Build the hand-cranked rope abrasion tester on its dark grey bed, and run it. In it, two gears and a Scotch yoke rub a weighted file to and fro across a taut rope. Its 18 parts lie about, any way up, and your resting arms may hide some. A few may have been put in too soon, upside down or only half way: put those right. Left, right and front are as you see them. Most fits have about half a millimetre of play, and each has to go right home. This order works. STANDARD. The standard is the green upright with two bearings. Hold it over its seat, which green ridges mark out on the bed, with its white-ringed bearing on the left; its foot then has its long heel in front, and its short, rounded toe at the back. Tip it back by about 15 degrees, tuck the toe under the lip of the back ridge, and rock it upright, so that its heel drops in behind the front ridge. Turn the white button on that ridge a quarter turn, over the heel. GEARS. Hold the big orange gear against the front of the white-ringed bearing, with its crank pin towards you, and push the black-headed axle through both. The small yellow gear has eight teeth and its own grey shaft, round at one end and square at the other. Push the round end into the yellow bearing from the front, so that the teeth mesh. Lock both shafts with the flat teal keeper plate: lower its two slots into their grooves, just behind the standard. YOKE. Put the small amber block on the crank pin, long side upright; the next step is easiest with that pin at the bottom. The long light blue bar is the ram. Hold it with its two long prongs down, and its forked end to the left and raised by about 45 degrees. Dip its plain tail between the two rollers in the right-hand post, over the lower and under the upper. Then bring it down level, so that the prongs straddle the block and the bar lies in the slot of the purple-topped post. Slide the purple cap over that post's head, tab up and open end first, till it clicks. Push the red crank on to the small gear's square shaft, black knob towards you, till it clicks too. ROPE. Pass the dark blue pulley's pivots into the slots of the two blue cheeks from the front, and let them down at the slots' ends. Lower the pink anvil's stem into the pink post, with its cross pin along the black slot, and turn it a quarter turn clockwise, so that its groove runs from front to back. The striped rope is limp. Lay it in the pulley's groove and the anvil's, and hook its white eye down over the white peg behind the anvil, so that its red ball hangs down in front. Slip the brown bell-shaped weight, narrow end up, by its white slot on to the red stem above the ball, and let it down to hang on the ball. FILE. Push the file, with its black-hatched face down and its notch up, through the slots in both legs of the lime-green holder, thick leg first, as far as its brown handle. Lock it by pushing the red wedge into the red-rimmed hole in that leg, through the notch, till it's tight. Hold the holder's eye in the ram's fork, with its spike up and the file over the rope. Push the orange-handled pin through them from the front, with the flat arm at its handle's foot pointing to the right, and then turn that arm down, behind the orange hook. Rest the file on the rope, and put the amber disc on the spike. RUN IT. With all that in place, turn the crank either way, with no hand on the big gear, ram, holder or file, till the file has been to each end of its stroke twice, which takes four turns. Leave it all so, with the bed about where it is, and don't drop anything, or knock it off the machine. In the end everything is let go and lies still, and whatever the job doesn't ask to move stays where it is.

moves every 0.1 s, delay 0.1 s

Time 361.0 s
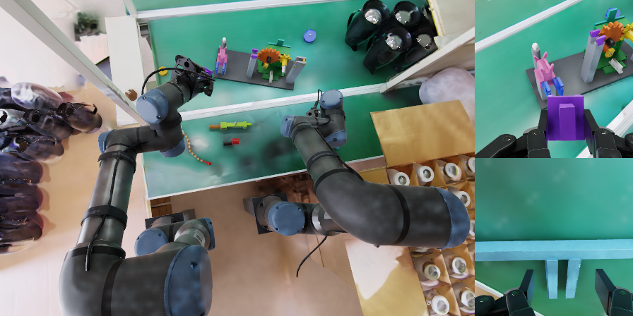C580 R625744315542589480543500590059 L482684354537565566587500451034

R505511496
R503505498
R501502499
R501500499500500500460
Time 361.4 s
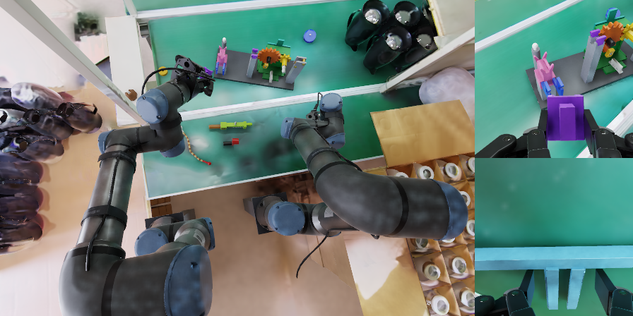C580 R627747314542589480543500590059 L482684354537565566587500451034

R501500499500500500460
R501500499500500500460
R500500500500500500460
R500500500500500500463
